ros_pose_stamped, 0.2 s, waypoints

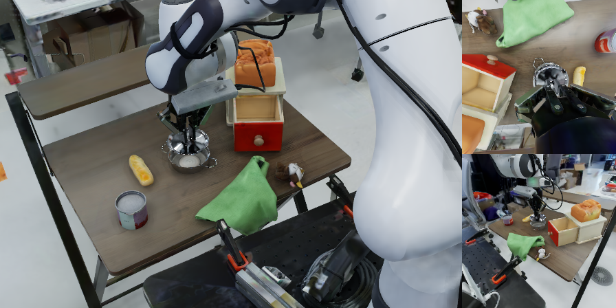R 642 101 85, -1 0 -100, -6 100 0, 17. Camera -317 436 954, 67 -31 -68, -42 -91 0
pose: {position: {x: 0.6423, y: 0.1007, z: 0.0845}, orientation: {x: 0.032, y: -0.999, z: 0.001, w: 0.004}}
gripper: {position: 0.0172}

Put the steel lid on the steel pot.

pose: {position: {x: 0.6424, y: 0.1007, z: 0.0794}, orientation: {x: 0.033, y: -0.999, z: 0.000, w: 0.002}}
gripper: {position: 0.0003}
